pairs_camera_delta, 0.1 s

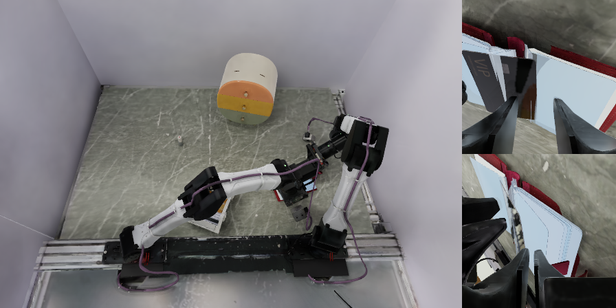R 291 73 1030, -78 52 35, 54 26 80, 8. L 222 120 1004, 34 37 86, -87 46 15, 29. Camera 938, 4 -51 -86

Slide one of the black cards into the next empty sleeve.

R: position x=+0 y=+0 z=+0 grip=-4 | L: position x=+16 y=-7 z=+3 rotation rx=+1.9 ry=+2.7 rz=-0.9 grip=+1
